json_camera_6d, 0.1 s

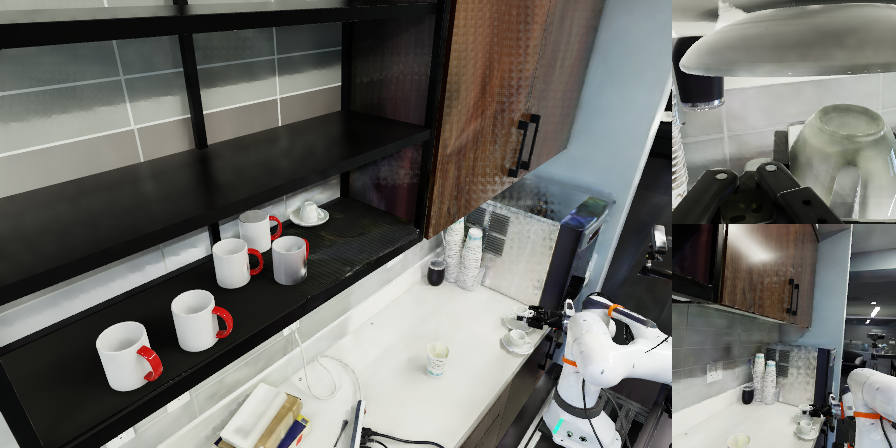R 778 383 1884, -92 -9 39, -39 39 -83, 59. Camera 1307, 0 -88 -48
{"arm": {"position": [0.778, 0.383, 1.884], "rotation": [0.074, 0.918, 0.389, -0.393, 0.385, -0.835], "gripper": 0.059}}

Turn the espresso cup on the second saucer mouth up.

{"arm": {"position": [0.781, 0.393, 1.902], "rotation": [0.093, 0.896, 0.434, -0.411, 0.431, -0.803], "gripper": 0.045}}
